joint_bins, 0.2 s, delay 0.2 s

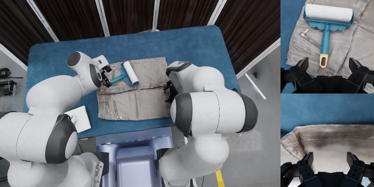R joints 10 11 -16 -150 57 142 -14, 388 -231 39, -1 48 -88, -100 -3 -1, 70. L joints -40 4 26 -145 -37 155 35, 478 122 126, 13 -27 -95, -88 -48 2, 85. Camera 39 -47 1116, 32 -2 -95, -5 -100 1

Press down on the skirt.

127 128 129 128 128 128 128 211 128 128 128 128 129 128 127 254
